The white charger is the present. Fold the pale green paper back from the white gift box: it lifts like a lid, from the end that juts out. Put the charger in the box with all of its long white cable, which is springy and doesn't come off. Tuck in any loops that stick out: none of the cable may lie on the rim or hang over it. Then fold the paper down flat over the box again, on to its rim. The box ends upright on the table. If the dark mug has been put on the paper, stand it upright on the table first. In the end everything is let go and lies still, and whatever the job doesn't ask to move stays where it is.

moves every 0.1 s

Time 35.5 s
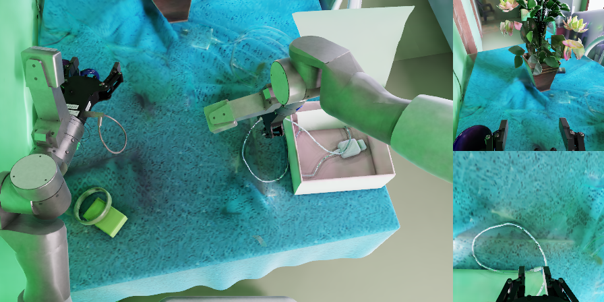C567 R520692344487598517474480595024e579595277 L442650356513526596599502486070e428678226

R502501510501497499500
R502501508e499507502
R502501508501498500500e500508501
R500501507
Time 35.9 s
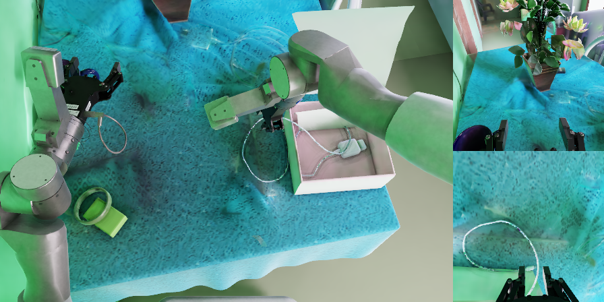C567 R520692348487597518471479593024e577596278 L442650356513526596599502486070e428678226

R502501508501498500500
R501501508
R501501503
R501501501
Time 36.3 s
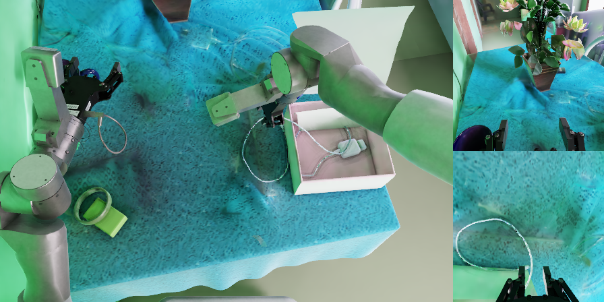C567 R520692350486597519469478592024e576598278 L442650356513526596599502486070e428678226

hold
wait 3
R500511502
R499521504
R498527503500500500493
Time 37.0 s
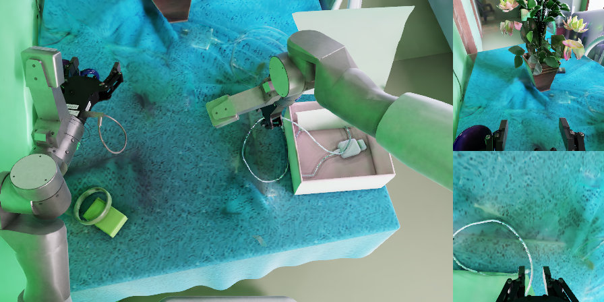C567 R520697351486597519469478592024e575600279 L442650356513526596599502486070e428678226

R498527504500500500493
R499517502500500500477
R500506500500500500480
R500500500500500500491
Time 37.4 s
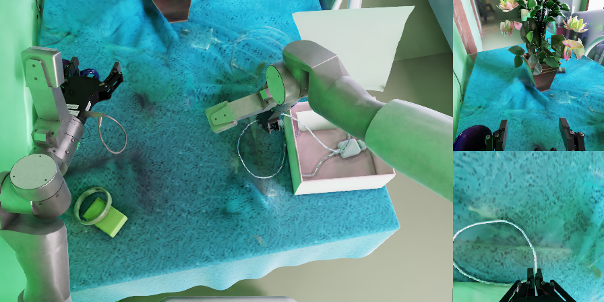C567 R520703352486597519469478592002e573604280 L442650356513526596599502486070e428678226

hold
hold
hold
R501484500
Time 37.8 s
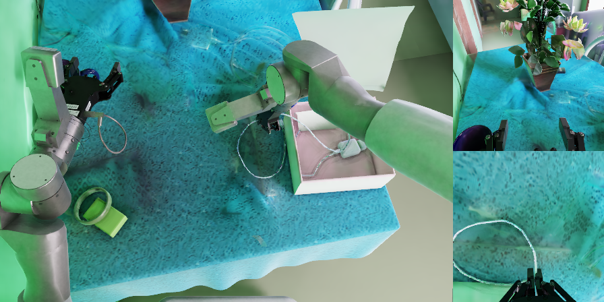C567 R520702351486597518469478592002e574603280 L442650356513526596599502486070e428678226

R501469499501502500498
R505455497505508502498
R509452492508512503498
R512449489509513504498e540480481
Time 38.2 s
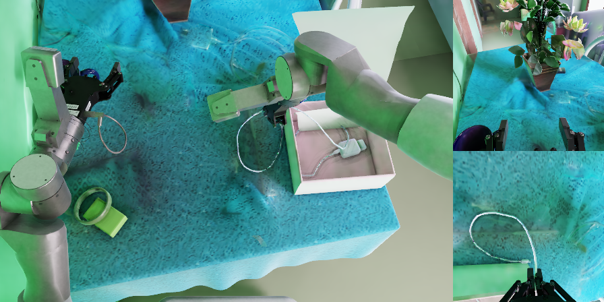C567 R523686349488595527481471594002e583594276 L442650356513526596599502486070e428678226

R511449487509514504498e538485479
R511449488509515504498
R510449487509514504498
R511449487510514504498
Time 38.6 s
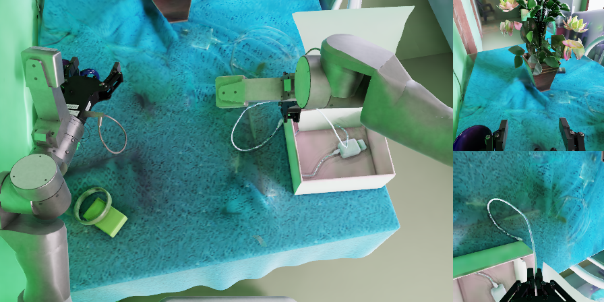C567 R528666344491590542504458591002e596589268 L442650356513526596599502486070e428678226

R511449487510515504498
R515452489510514504498
R518454491510514504498
R525460494511514503498
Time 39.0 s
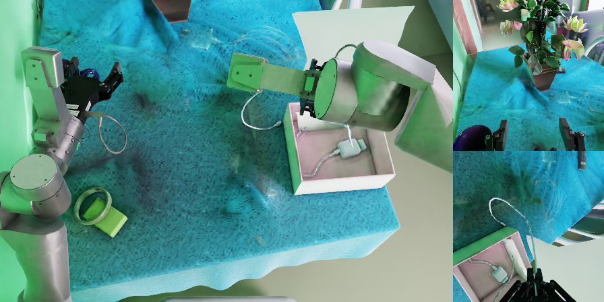C567 R536647341497583556526447581002e604587260 L442650356513526596599502486070e428678226

R529463496512512503498
R539466500513512502498
R545468503514513502498
R541475502512511503498
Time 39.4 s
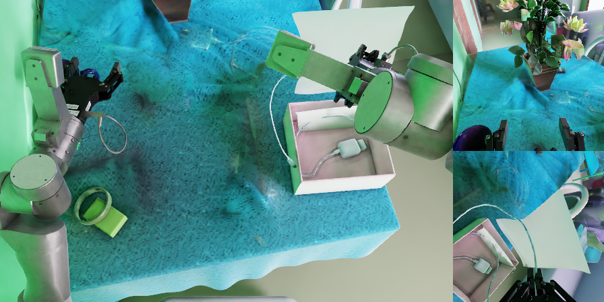C567 R551634341505571570541435564002e612582250 L442650356513526596599502486070e428678226

R535480502509509502498
R530485501507507502498e512501481
R519490501505504501498
R515492500504504501498
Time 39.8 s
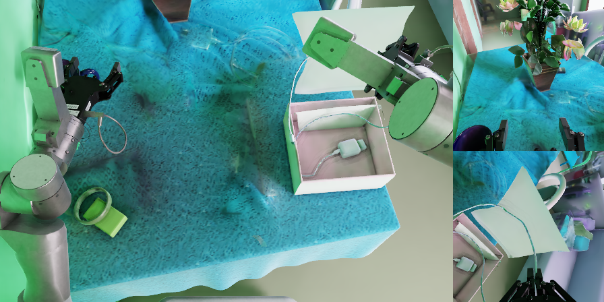C567 R561629342510564576548430553002e617583243 L442650356513526596599502486070e428678226

R514492501504504501498
R514492501504504501498e503493489
R512494500504503501498e501489489
R511492500504503500498
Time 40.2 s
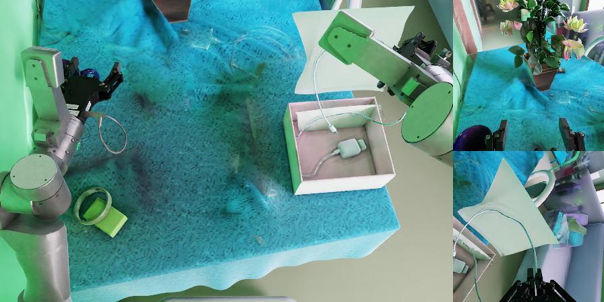C567 R566626343513560579551428547002e618582240 L442650356513526596599502486070e428678226

R508494500502502500498
R507496500501502500498
R508496500502502501498e499489492
R508496500502502501498e498487491
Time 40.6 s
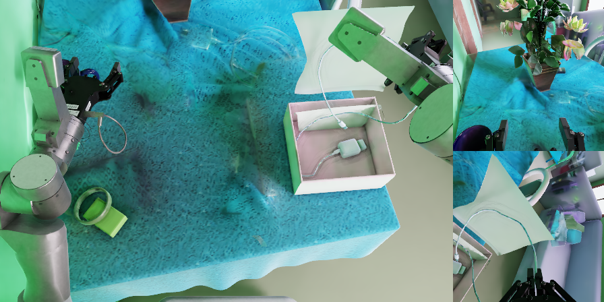C567 R569625343514559580553427544002e619580238 L442650356513526596599502486070e428678226

R508494500
R503496501
hold
hold
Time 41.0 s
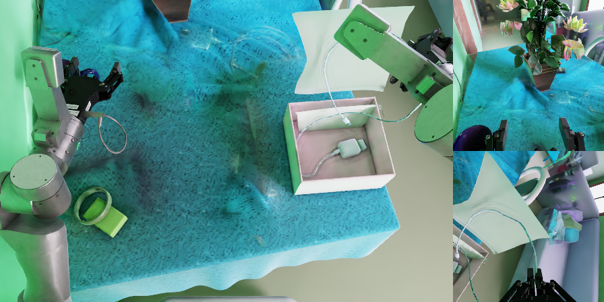C567 R570624343515558580553427543002e618579236 L442650356513526596599502486070e428678226

hold
hold
hold
hold
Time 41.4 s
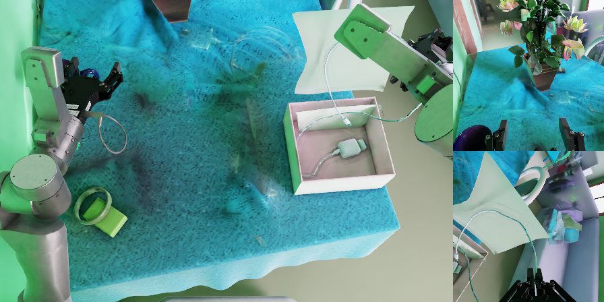C567 R570624343515558580553427543002e618579236 L442650356513526596599502486070e428678226

hold
hold
hold
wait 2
R506514496501501494498
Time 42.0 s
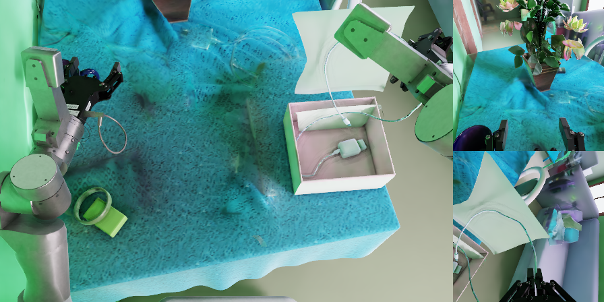C567 R571624343517556581552425541002e618579237 L442650356513526596599502486070e428678226

R512527492500502489498
R511534489497501489498
R512532491498501488498
R513534491499501487498
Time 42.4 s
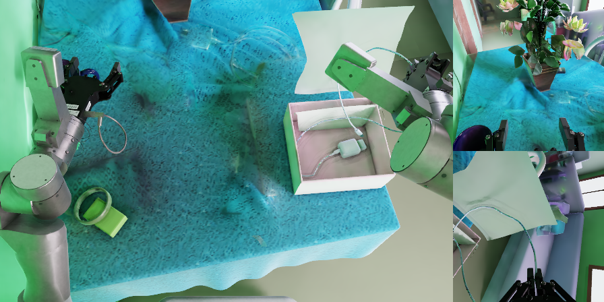C567 R577634341528552581540417540002e618581239 L442650356513526596599502486070e428678226

R511534490497501488498
R511533489497501488498
R512534490498501487498
R511535490497501488498
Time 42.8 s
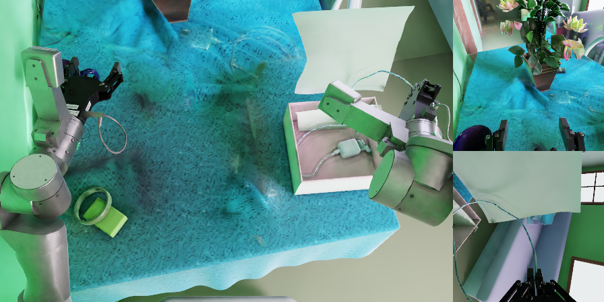C567 R583646338539547579525412540002e617585244 L442650356513526596599502486070e428678226

R511535490497500488498
R512535490498500487498
R511533490497501489498
R506535492496500491498
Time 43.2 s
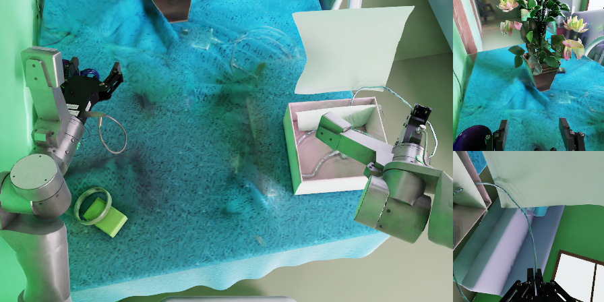C567 R587657335546541578512409541002e615589249 L442650356513526596599502486070e428678226

R503536495496499492498
R496537498494497497498
R489533501493495501498
R482526506493494505498
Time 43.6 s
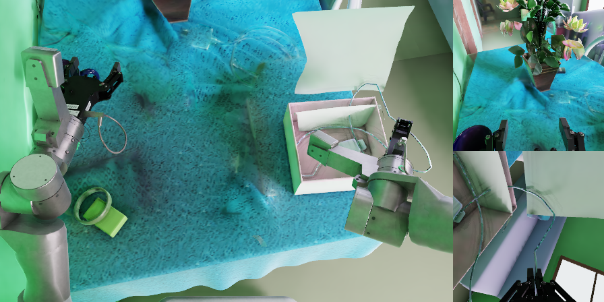C567 R586670335545544578506412547002e612592255 L442650356513526596599502486070e428678226

R476524509493493508498
R474518511492492510498e497497502
R475516510491491511498e501497498
R479515508490492510498
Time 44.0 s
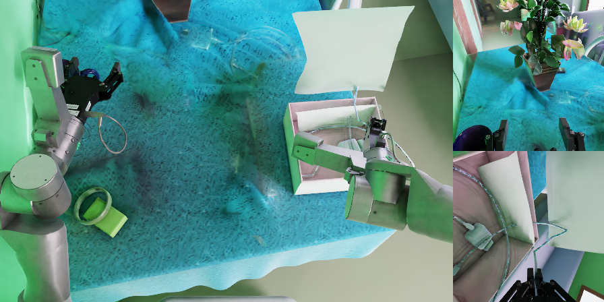C567 R573681338526562574512422561002e610591257 L442650356513526596599502486070e428678226

R482515505489492508498
R484513504489491507498e503497496
R486513502489490507498e507503494
R488516500488491508498
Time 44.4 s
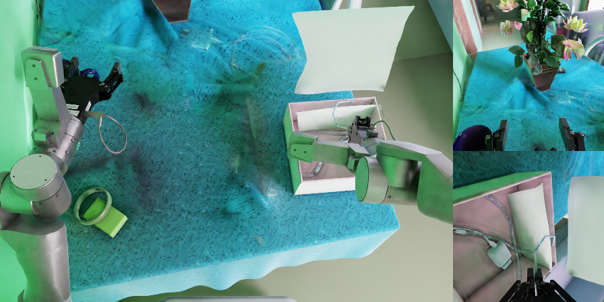C567 R566686339510574566511433574002e610589256 L442650356513526596599502486070e428678226

R489516499487491506498
R491514499487490504498e502505500
R491514498488490504498e504511500
R492517496487491506498
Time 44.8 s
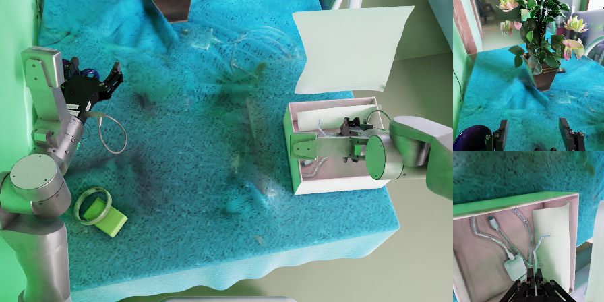C567 R560694337493588548502452588002e610590256 L442650356513526596599502486070e428678226

R492517495486490505498
R493516497487490504498e497514508
R492517496487490504498e498521509
R491518495486491505498
